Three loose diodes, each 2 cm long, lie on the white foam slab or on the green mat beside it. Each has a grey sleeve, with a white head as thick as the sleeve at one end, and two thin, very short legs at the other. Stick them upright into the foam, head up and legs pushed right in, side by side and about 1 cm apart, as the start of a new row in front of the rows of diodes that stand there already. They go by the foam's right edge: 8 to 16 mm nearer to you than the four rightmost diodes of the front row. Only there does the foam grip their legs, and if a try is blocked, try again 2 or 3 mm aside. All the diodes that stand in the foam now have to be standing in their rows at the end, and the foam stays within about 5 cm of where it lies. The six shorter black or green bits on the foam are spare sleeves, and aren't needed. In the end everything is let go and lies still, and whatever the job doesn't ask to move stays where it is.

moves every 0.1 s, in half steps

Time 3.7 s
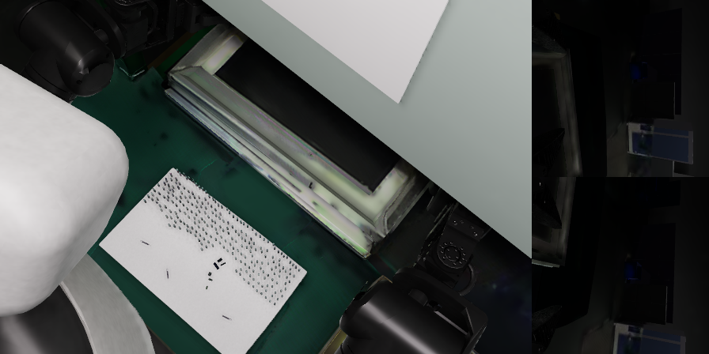C570 R585676331554525580583497445092e497673215 L500681407575527560562500422093e395674309

L496504489501504496460
L491506477501508490460
L481520460495516481460
L476524448493524471460e417486487
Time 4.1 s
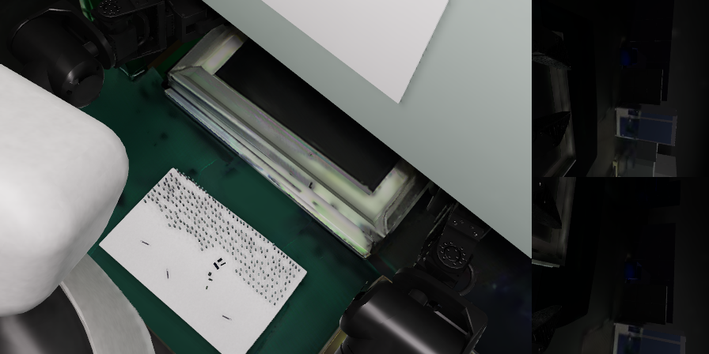C570 R585676331554525580583497445092e497673215 L500680402582519554555494417055e390674305

L462538434487530466460e408482491
L458546420483536465470
L457548414470532467484
L457544414462530473495
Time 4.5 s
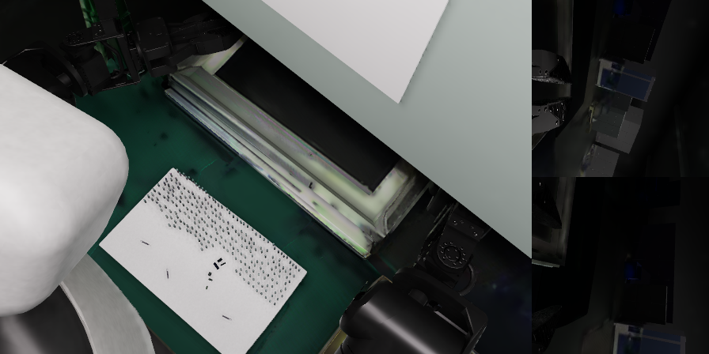C570 R585676331554525580583497445092e497673215 L494686385595499530528470409016e377672301

L458536410456528481500e443478494
L458536410451526490500e436474501
L462538403451526503500
L465532405447522510500
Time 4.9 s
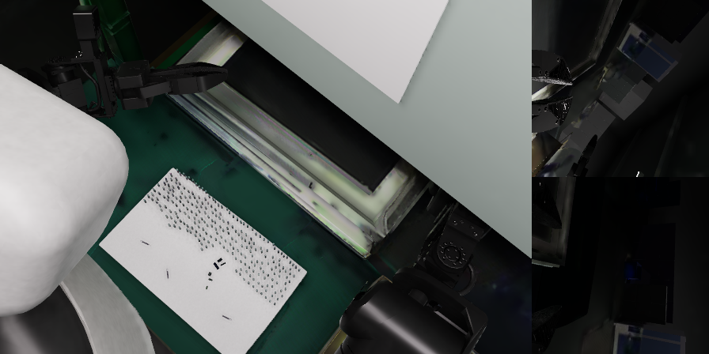C570 R585676331554525580583497445092e497673215 L485694363600499510506433426015e364666299

L463526411448516519500
L461526412448514527500
L464524415450512534500
L465522421454508539500
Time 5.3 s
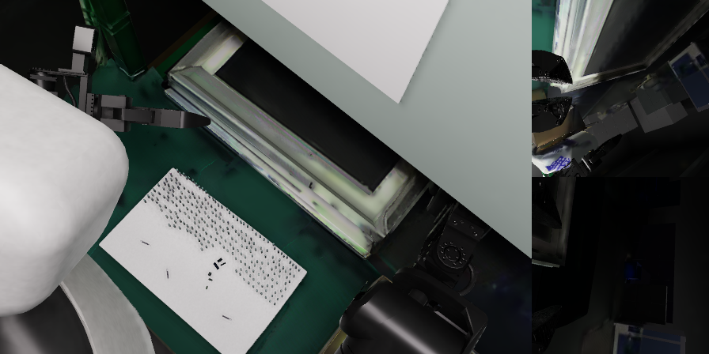C570 R585676331554525580583497445092e497673215 L479699347598518498516413454015e356661298

L466520422457504545500
L468522426460504547500
L474518431466502547500
L484512460481502529500
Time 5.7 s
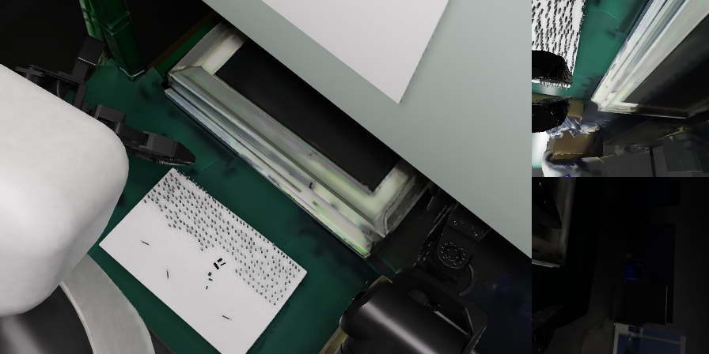C570 R585676331554525580583497445092e497673215 L472704331585550486548414482015e354660298

L486512452479502532500
L476526438469498552500
L479524419468500557500
L480524421471500556500
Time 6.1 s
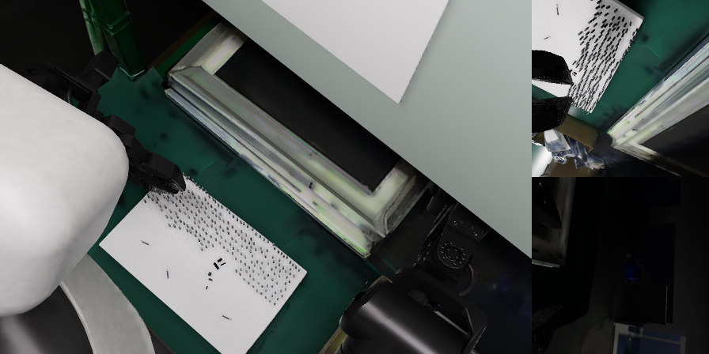C570 R585676331554525580583497445092e497673215 L466709319561575474577437500015e354660302

L482522422471498556500
L485524425471496556500
L489524423471496556500e547522556
L491530427473496553500e537498620
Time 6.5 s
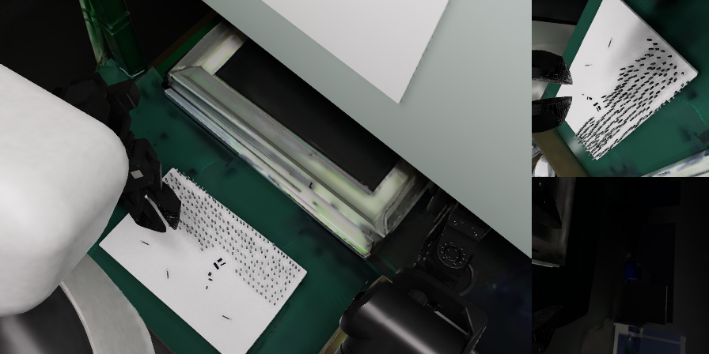C570 R585676331554525580583497445092e497673215 L462714306531586460595472514015e362665306

L481540432479500553500
L478550445489504535500
L482552456496504517500e517494535
L488544471496500507500e504490529
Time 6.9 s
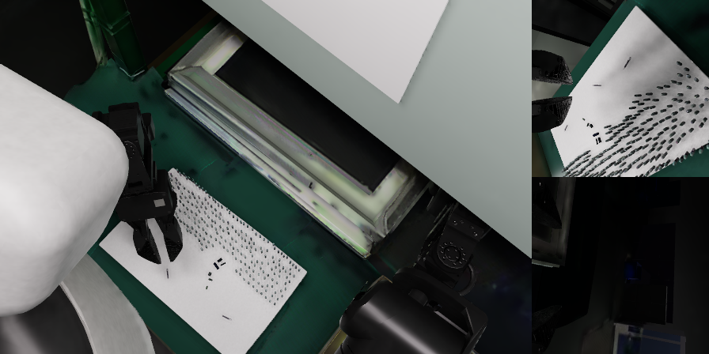C570 R585676331554525580583497445092e497673215 L460723295510587451599499517015e368663323

L491532489
L494518498
L497506497
Le502496510
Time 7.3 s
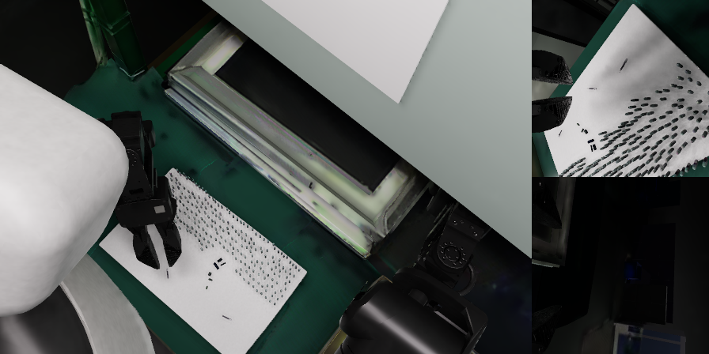C570 R585676331554525580583497445092e497673215 L459727293508586450599500516015e368662326

Le502496510
hold
hold
hold
L498518496
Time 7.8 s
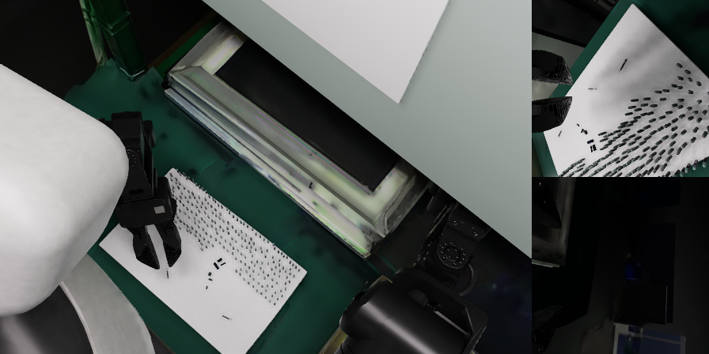C570 R585676331554525580583497445092e497673215 L459728293508587451599500516015e368662327

L495534493
L494528495
L497524495e507490526
L500524497e507488532
